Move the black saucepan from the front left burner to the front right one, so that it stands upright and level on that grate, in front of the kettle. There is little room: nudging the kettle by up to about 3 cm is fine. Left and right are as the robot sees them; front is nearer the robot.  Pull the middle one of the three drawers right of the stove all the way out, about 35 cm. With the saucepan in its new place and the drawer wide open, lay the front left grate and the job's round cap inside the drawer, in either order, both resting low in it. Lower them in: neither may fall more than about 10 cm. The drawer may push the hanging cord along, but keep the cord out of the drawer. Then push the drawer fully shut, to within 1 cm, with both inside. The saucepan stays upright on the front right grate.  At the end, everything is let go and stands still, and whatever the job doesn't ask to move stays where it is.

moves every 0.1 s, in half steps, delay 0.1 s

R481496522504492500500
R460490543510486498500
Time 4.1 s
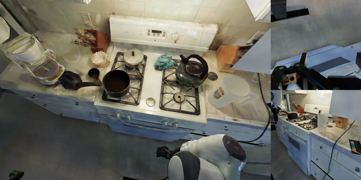C563 R530672240466594490412472538088e532562139

R441486565512478497500
R449488558510482498500
R446486563512480499493
R445488569512480499493
R438484577513476500494
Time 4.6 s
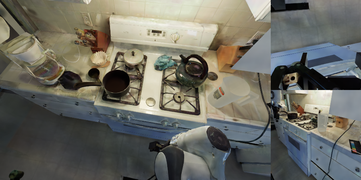C563 R521670249470595493407473525080e533561143

R449488562511482501500
R445488565511480501500
R444488569513480501500
R436484576515476500500
R449488562511482501500
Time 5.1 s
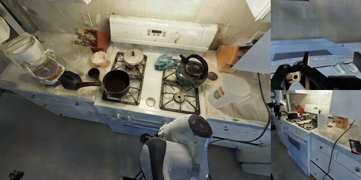C563 R511668260473596497404473511080e532560150

R445488565511480501493
R444488569512478499493
R437484579514474498495
R451488563512480499500
R452490566512480499500
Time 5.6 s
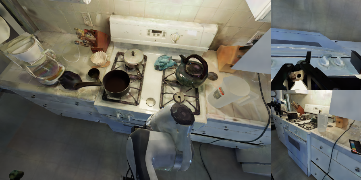C563 R500665270473596500404473498073e531560158

R453490568512478497500
R444486578513474495500
R455490563511478494500
R453490567511478494492
R452490570514476493492
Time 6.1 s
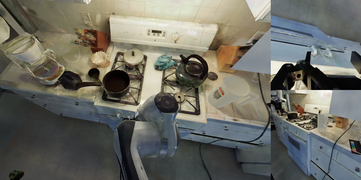C563 R491663280474596504404475485072e530561166

R446486578514474493494
R457490564511480494500
R453490568511478494500
R451490572513476495500
R442486581516474494500
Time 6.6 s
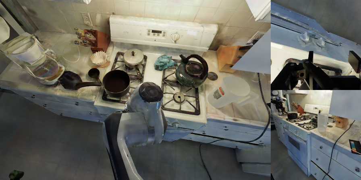C563 R482660290475597508407479471066e528563174

R454490565511480494500
R451492567511478494493
R448490573513476495493
R441488583516474494494
R453490567513480495500
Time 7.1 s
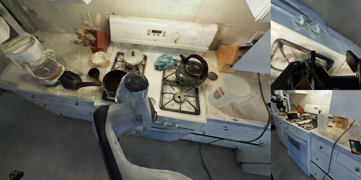C563 R472658301476596512411483458059e526566183

R452496570513478495500
R449500576514476493500
R442500586516474494500
R454502571513478495500
R452510575513478495493
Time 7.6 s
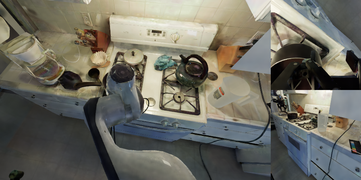C563 R462657312477596517417489446059e523571192

R451516581513478495493
R448518584513478495495
R455516572512482497500
R460520567511484496500
R468518560511484496500
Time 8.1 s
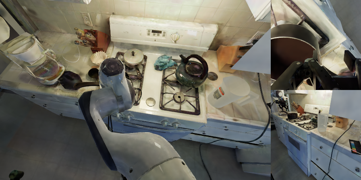C563 R454661322476595520423494437052e520578202

R472516555511486496500
R474514550508488497500
R480512543508490497500
R482510538508490497500
R487508533508490497500
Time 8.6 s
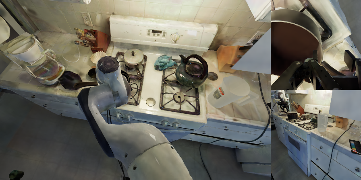C563 R450664329476595522426496433052e517583208

R486506531506492496500
R486506529506492496500
R486506529506492496500
R492504523505494498500
R496502518504494497500
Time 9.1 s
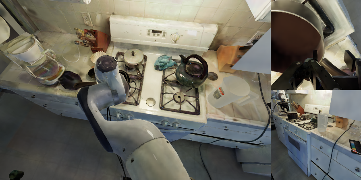C563 R448665332475594523428498431052e516586210

R498500514504496497500
R499498513504496497500
R499498511504496497500
R500500509504496497500
R499500506
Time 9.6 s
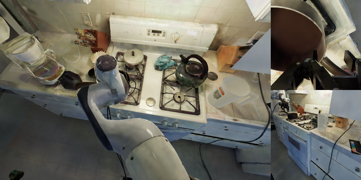C563 R448665333476594523429499430052e516587211

R498502504
R498500504
hold
hold
hold
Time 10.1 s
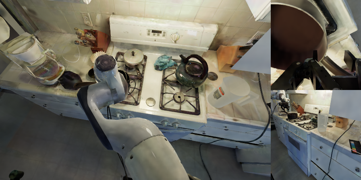C563 R448665334476594524429500429052e516588212

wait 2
R500526504
R498548508
R498552510
R497554512
R497548512
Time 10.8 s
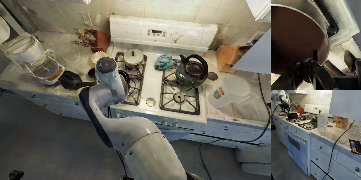C563 R447673335476594523429499429052e515590214

R497538512
R497530512
R497522512
R495518511
R496516509
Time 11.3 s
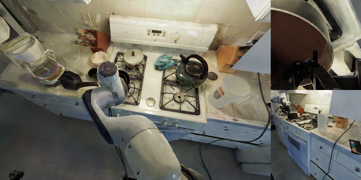C563 R447678336476594523430499429052e515593216

R496518509
R496518509
R498516510
R500510509
R501504507
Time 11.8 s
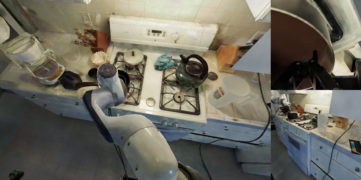C563 R446681337475594523430499429052e514595217

R502500505
R502500505
R502500505
R503500504
hold
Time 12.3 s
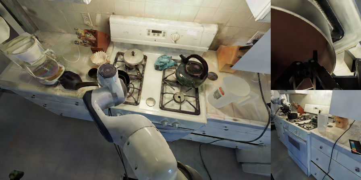C563 R446681337476594524430500429052e514595217

hold
hold
hold
R500500500500500500460
R500500500500500500460
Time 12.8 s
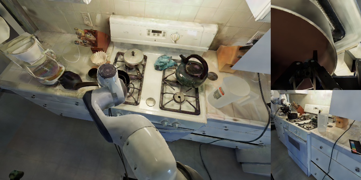C563 R446681337476594524430500429045e513595217

R500500500500500500460
R500500500500500500460
R500500500500500500469
R500500500500500500478
R500500500500500500488
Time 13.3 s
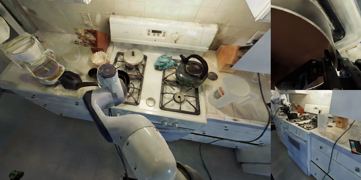C563 R446681337476594524430500429005e513595217

R500500500500500500495
R500500500500500500495
R500500500500500500495
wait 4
R502480496501500498495
R503458495504500495495
R505438494505500494495
R506416492506502492495
R507422490505502494495
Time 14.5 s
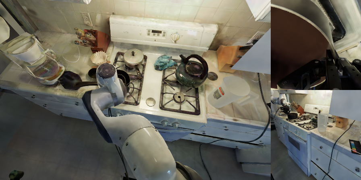C563 R446679338477594525430502429005e513594217

R508434488504502495495
R510450489
R511464490
R513470491
R511470490
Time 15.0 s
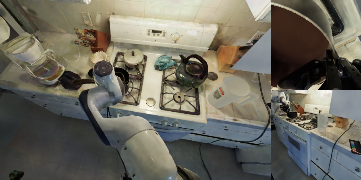C563 R445675338478594527430504429005e513592215

R510470489
R507476490
R504486491
R503498495
R501506498
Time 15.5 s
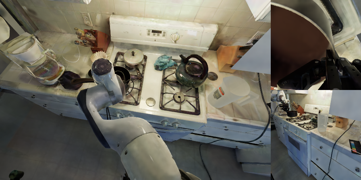C563 R447670336479594527429505429005e513590213

R499508502
R498506504
R497502505
R497500507
R497498507
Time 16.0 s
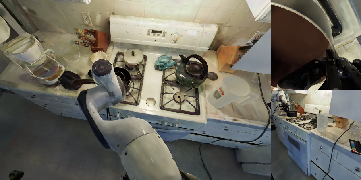C563 R447671336480594527429505429005e514589213

R495498506
R497498507
R497498507
R523496493502496501495
R551494482500492500495
R577492468500486500495
R575492462497486501495
R580490451498486504495
R577488443497484505495
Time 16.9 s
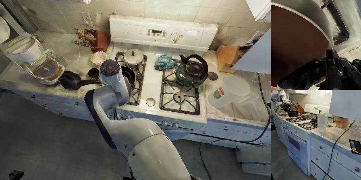C563 R458671335481594527432507427005e518586210

R582490439497482505495
R564490444498484504495
R569492446498484504495
R571492447497484505495
R577494448497482505495
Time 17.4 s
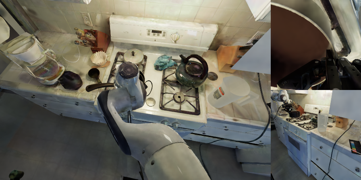C563 R473670330479595525438507422005e525579205

R565494455499484506495
R568492459500484504495
R570492458499484506495
R575492458501484507495
R560492462501486507495
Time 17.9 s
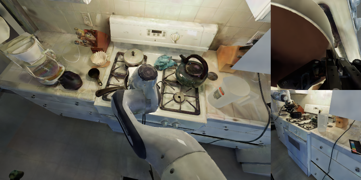C563 R488670326477595522445506417005e530575200

R564492462500486504495
R567492461500484504495
R572492459499482506495
R558490461499486506495
R563490461499486506495
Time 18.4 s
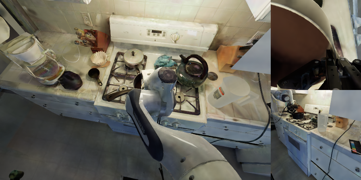C563 R504671322476595521451507413005e534572196

R563488459499484506495
R570490455498482508495
R555488462498484508495
R560488462499486506495
R563488463499484506495
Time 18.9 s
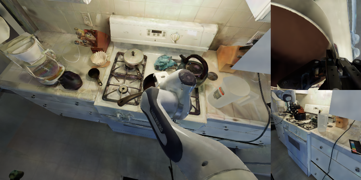C563 R518671319474595519457507410005e538571193

R571488462499482506495
R555488466498486508495
R560488466498486508495
R562488467500484509495
R567488465500484509495
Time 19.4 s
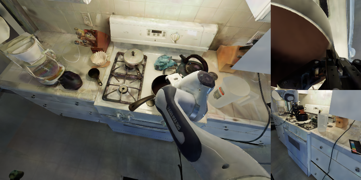C563 R533672315474595516464506407005e541570191

R554486470500486509495
R555490473500486509495
R558492476502484510495
R561494478502482510495
R564504486502484510495
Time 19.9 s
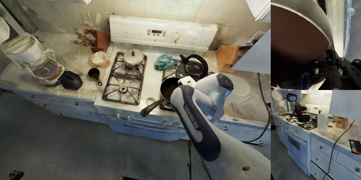C563 R549673310473595513471505404005e544570191

R556510493502488510495
R541512502501490512495
R526516510501490512495
R516518514501492512495
R508516515503492512495
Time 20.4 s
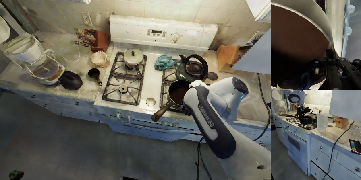C563 R560676308473596512475505403005e548571192

R506512516503492512495
R502508514503494512495
R500506515501496512495
R495506515501496512495
R492508516501496512495
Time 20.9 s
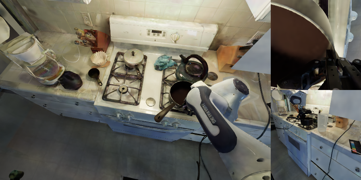C563 R563680309473595511476505403005e550573194

R491512514501496512495
R490512511501496512495
R489512510501496512495
R489512510501496512495
R489512510501496512495
R489512510501496512495
R489512510501496512495
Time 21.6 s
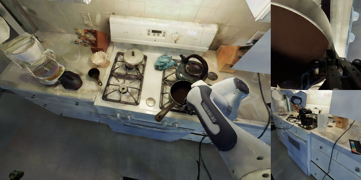C563 R563680310472595511477505403005e550574195

R489510508500498509495
R492508507499498506495
R492506503
R492506503
R493506501
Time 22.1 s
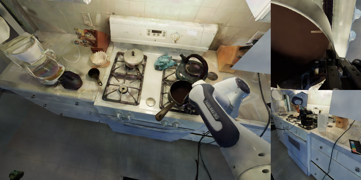C563 R563681311468594511478504403005e551575196

R494506499
R494506499
R494506499
R494506499
R494506499
R494506499
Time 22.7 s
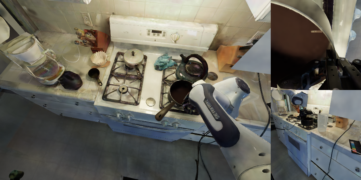C563 R563681311468594511478504403005e551575197

R494506499
R494506499
R494506499
R496506500
R496506500
R498506499
R502506496
R504504495501500498535
R504504495499500497535
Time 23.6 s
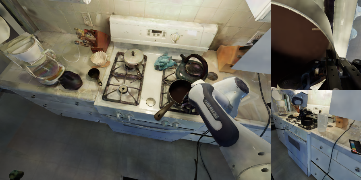C563 R562681311467594511478504403006e552575197

R505504494499500497534
R507496494501500498525
R509486495502500496516
R507482494502500496507
R508482493
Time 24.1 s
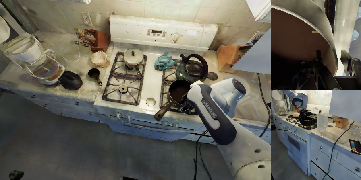C563 R562683312467594511478504403041e552576198

R506484492
R504490491
R502498490
R500502491
R499504493
